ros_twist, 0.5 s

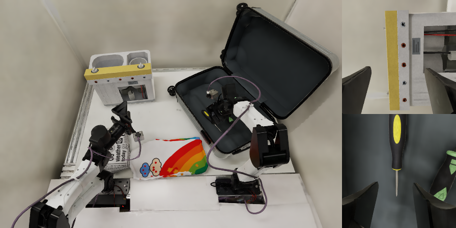R 330 -236 85, 37 28 -89, 60 -80 -1, 51. L 290 201 246, 84 -54 -1, -1 1 -100, 76. Camera -174 -17 949, 53 2 -85, 1 -100 -2

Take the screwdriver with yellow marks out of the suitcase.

right_twist: {linear: {x: 0.020, y: 0.010, z: -0.046}, angular: {x: 0.00, y: 0.00, z: -0.03}}
right_gripper: {position: 0.046}
left_twist: {linear: {x: 0.002, y: 0.000, z: -0.004}, angular: {x: 0.01, y: 0.00, z: 0.00}}
left_gripper: {position: 0.075}
